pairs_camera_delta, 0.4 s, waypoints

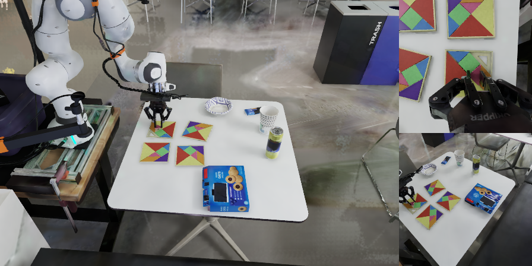R -200 -39 1415, -1 93 36, -100 -3 6, 28. Camera 920, 0 -76 -65

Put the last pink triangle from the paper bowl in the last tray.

position x=-3 y=+1 z=+4 rotation rx=-0.3 ry=-0.3 rz=+0.8 grip=-2
